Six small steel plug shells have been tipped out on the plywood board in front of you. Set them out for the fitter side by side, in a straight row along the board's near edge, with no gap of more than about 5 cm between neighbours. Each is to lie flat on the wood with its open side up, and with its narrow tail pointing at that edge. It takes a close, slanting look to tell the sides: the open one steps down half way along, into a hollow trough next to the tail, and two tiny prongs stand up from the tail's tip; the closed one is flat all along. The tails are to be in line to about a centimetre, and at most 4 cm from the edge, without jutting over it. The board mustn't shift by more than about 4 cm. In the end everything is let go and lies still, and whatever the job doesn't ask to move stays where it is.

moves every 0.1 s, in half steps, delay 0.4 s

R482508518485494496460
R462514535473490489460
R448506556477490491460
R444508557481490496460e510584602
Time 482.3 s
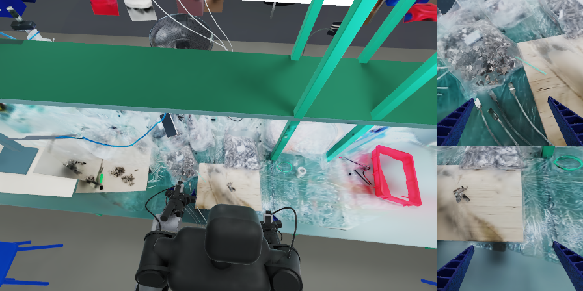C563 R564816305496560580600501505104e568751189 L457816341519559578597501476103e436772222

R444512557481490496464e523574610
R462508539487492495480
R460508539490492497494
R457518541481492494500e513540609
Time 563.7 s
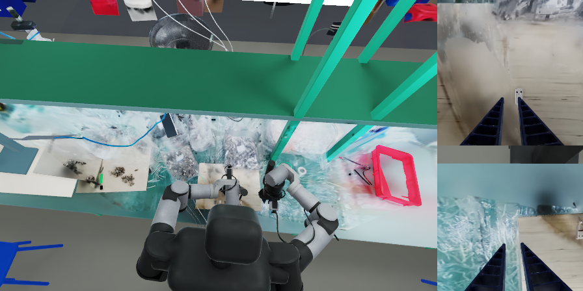C563 R573822319499594466400500504022e608737286 L521834349499591542600500500021e460749311

L506510503506500501500
L506508503508500499500
L502506502
L502506498
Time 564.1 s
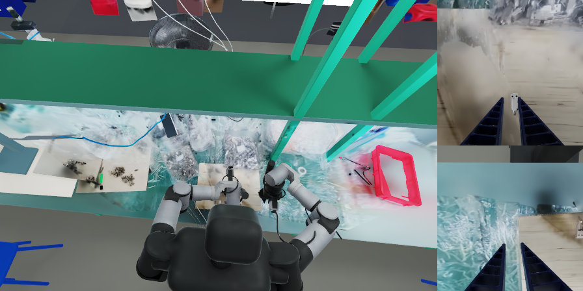C563 R573822319499594467400500504022e608735286 L522835351500588547600500501021e461750310

hold
hold
hold
hold
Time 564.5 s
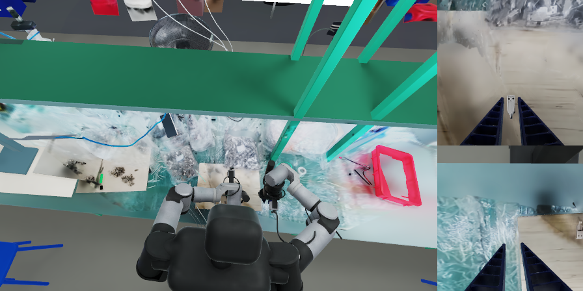C563 R573822319499594466400500504022e608735286 L524836351500587550600500500021e463751309

L498506500
L498510500
L498508498
L500510498
L500512500
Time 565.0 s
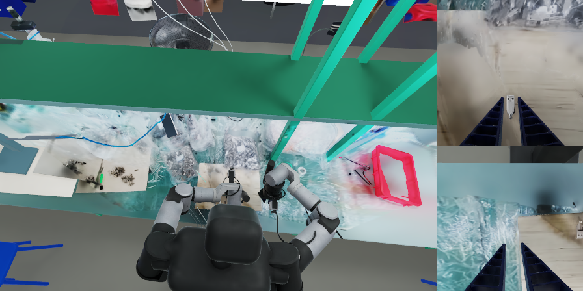C563 R573822319499594466400500504022e608735286 L524836351500587550600500500021e463751309

L500510500
L498508500
L500510500
L500508500
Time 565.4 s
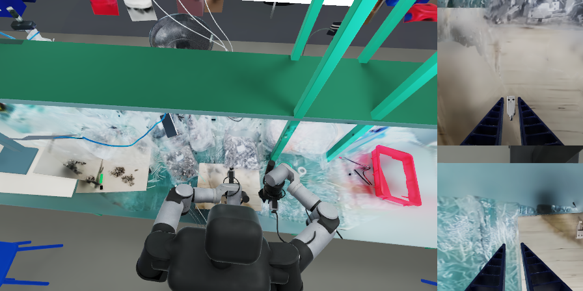C563 R573822319499594466400500504022e608735286 L524838351500587550600499500021e463752309

hold
hold
hold
hold
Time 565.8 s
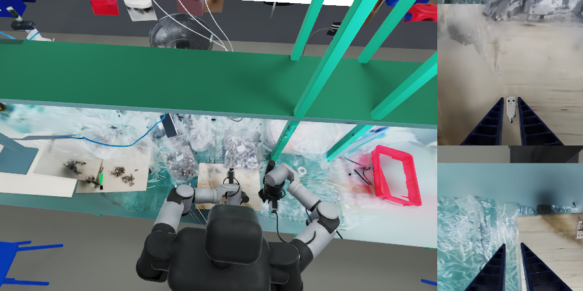C563 R573822319499594466400500504022e608735286 L524840351500587550600499501021e464753308

R500500500500500500509 L500502500500500502479
R500500500500500500509 L500500500500500502479
R500500500500500500505 L498500500500500500491
L498500500500500500491
L496500500500500500491
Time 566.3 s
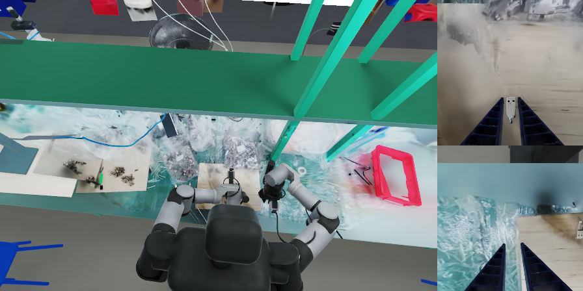C563 R573822319499594466400500504024e608735286 L524840351500587550600500501016e464753308

hold
R494490503503490512500 L498492500
R491478505507480525500 L500482500
R481470508511478529500 L502474500496492486491
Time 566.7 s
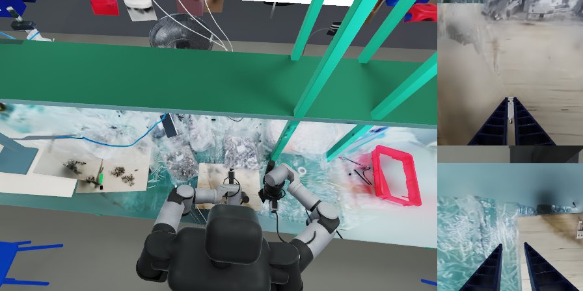C563 R573822319499594466400500504030e608735286 L524840351500586550600500500010e464753308

R473466509513480527500 L502472500491484473491
R465466510513478527500 L500466496488482467491
R467468512513478529500 L503456492488482465491
R467470512515478528500 L503454490486484467491
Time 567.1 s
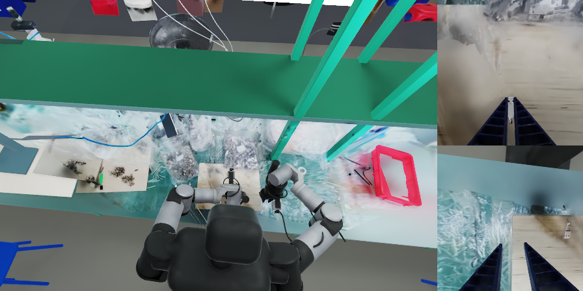C563 R572819320491595469401489494030e611733284 L523838351501587550600498501010e462752309

R469472512517478526500 L501454488486484467491
R465474510517478524500 L500456486486482467491
R467476510517478524500 L498458486484482468491
R467476510519478526500 L500460486482482470491
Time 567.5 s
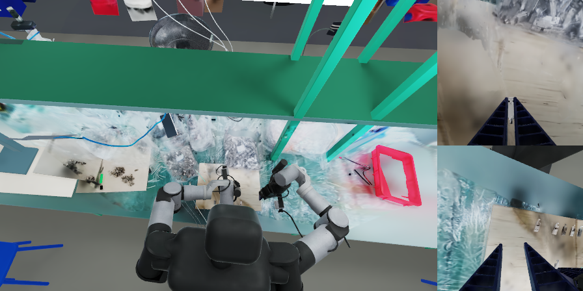C563 R565812322476594476408470476030e615731280 L523831350514589543596477515010e450752310

R469478510519480526500 L498460486482482470491
R471480509521480524500 L500462486482482470491
R471480511521480524500 L496464486482482470491e455516473
R471480509523480523500 L498466486480482470491e460516470
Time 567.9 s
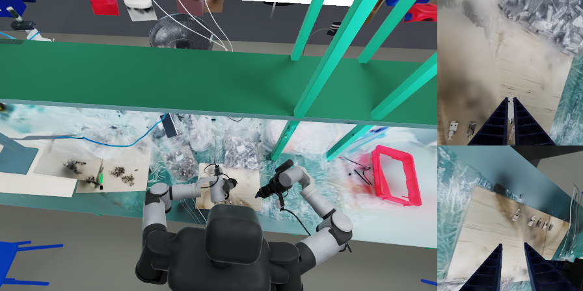C563 R557807325462591483420458457030e617731276 L523823347529589536586459531010e438752309

R471482509523482523500 L496468486479482472491
R471484507523482522500 L499468490479482472491
R471486509525482521500 L499468488479484472491
R473486509525484521500e494534481 L497472488477484475491
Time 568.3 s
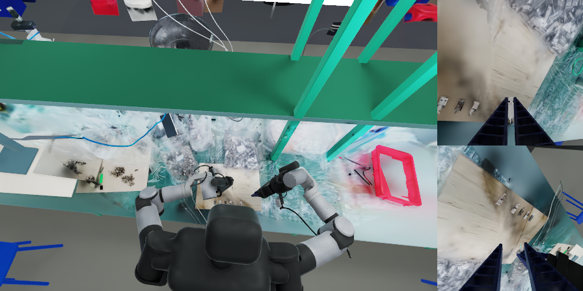C563 R551802327449585490436454439030e618733273 L522815344543585529571448548010e428753305

R473488509525484521500 L497472490477484475491
R475488507527484521500 L499474490477484475491
R475490509527486521500 L497476490475484475491
R477492507527486521500 L499476490473484475491
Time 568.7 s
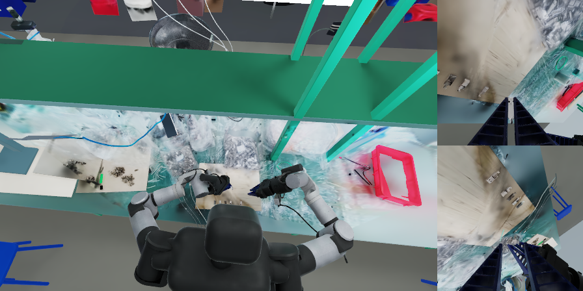C563 R545798329437577496453458423030e618736270 L522809341557580521553445565010e421755300

R477492507529486521500 L497478492473486477491
R479492509529488521500 L499482492473486477491e495520472
R479494509529490521500 L499484494473486479491e498522470
R481496506530490519500 L507486491471488477491
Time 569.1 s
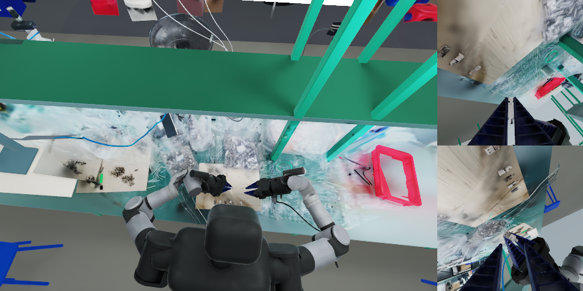C563 R539796330426567502469468410030e616743266 L522804338569571513535451580010e417757295

R480498504530490519500 L509488493471490477491
R482500504530490519500 L508496497469488479491
R484502504530492517500 L508500501469488479491
R488502503530494517500 L504502504482494488491
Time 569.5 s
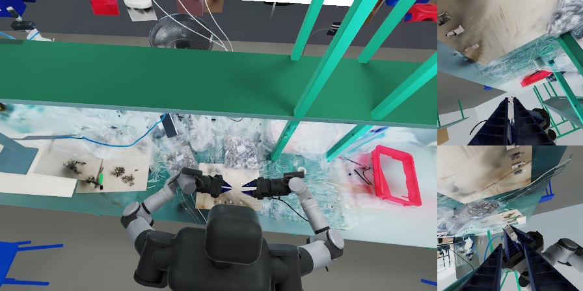C563 R535794332416554508482486403030e613750264 L523800336579561507520464591010e415760290

R492502501530494519500
R490506501517498510500
R486508504 L502496500
R482506504 L502496500
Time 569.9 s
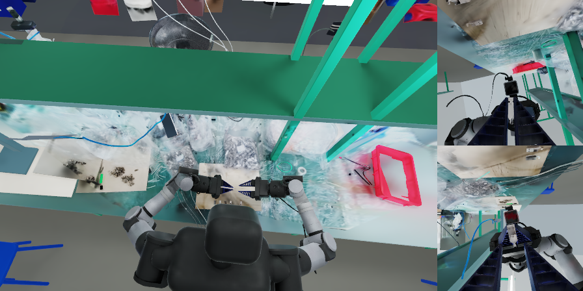C563 R531793333410541512490508401030e608756262 L525799335587550501509481598010e417763287

R486506500
R488504501
R488504501
R488504501
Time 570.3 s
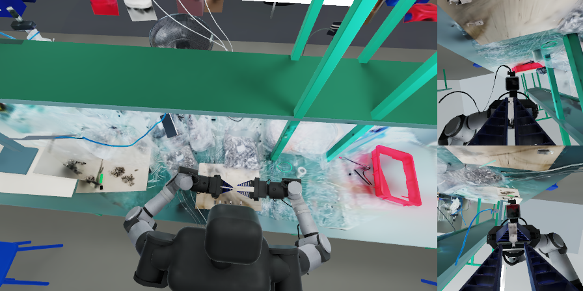C563 R528794333407534515491518402030e604760261 L524800335587549501509483598010e417764287

R488504499
R488504501
R492502499
hold
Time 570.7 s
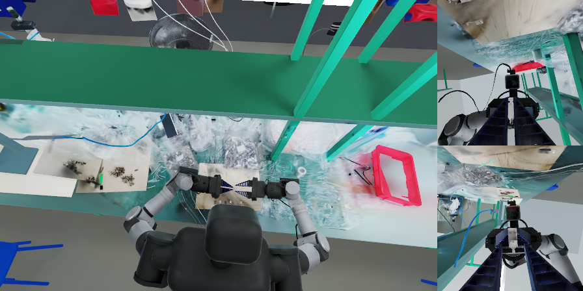C563 R526795334407534515491518402030e603761261 L525800335587549501509482598010e417764287

hold
hold
hold
R500502500500500500470
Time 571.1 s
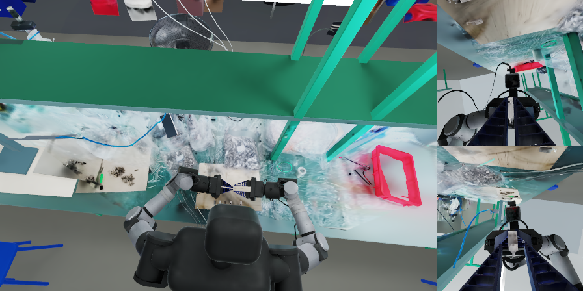C563 R525795334407534515491518402030e603762262 L525799335587549501509482598010e417764287

R500500500500500502470
R500500500500500500483
R500500500500500500491
R500500500500498500491
R500500500500498500491
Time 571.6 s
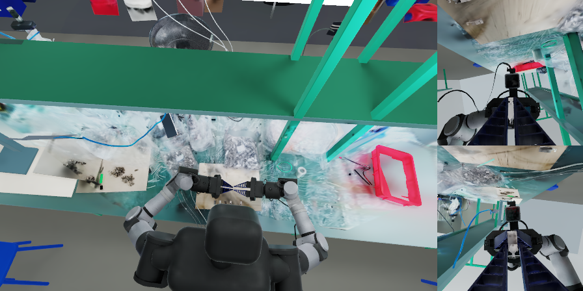C563 R524796334407534515491518402014e603762262 L525800335587549501509482598010e417764287

hold
hold
hold
hold
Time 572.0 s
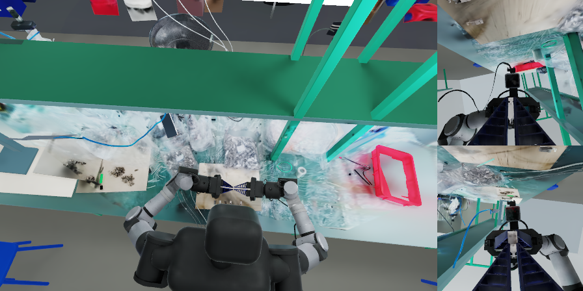C563 R525796334407534515491518402011e602762262 L525799335587549501509482598010e417764287

L500500500500500500514
L500500500500500500513
L500500500500500500510
hold
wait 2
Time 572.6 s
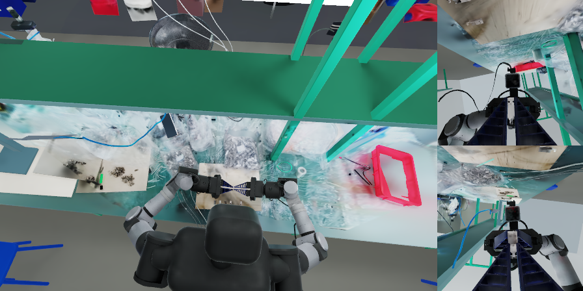C563 R524796334407534514491517402011e602762262 L525799335587549501509482598016e417764287

R508496499 L480490500
R516494498 L462478500
R522502495511498489491 L462484500
R521512493522496479491 L478492499
R517522488525494475491 L479498494
R512536484525492475491 L473498495
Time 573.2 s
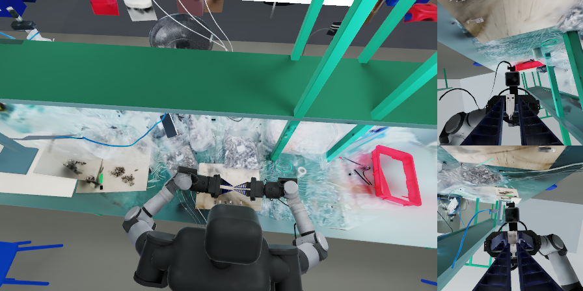C563 R525795334407534514492518402011e603761262 L523798335587549501509482598021e416763286

R508542483525490473491 L473502493
R504542483523490473491 L475506493
R502538484523488473491 L477512491
R500538484523488473491 L479516490
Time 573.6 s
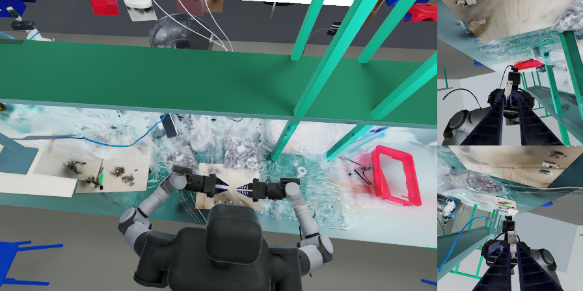C563 R529799332412545517499533406011e606759259 L517795335587549501509482598021e412762285

R500536486523486473491 L482518488
R498536484521486473491 L485520490
R498536486521486473491 L487520489
R496534486519484474491 L487520491
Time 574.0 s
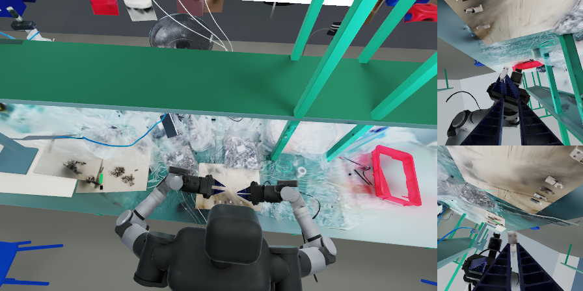C563 R530808330422559520514548413011e608758257 L513797333587549501509482598021e409761282

R498532486519484474491 L489520491
R497528490519484474491 L491520493
R497528488517482474491 L493518491
R495528489517480474491 L495518491
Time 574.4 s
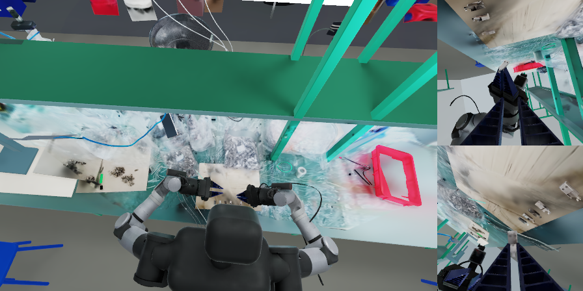C563 R531816327433570523533556424011e610756256 L511800331587549501509482598021e408762279

R497528488515482472491e487512508 L497518492
R493526489515482472491e483516510 L497516492
R493522491515480472491 L497516492
R493522491513478472491 L497516492
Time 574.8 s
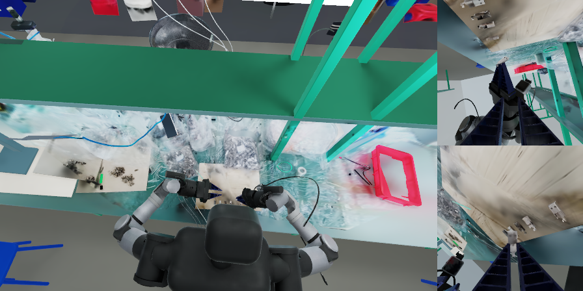C563 R531822326445580526554557438011e609756258 L509803330587549501509482598021e408762277

R493522493511480473491 L497516492
R493522493511480473491 L497516492
R495520491511478473491 L499514494
R495520491509478471491 L499514494
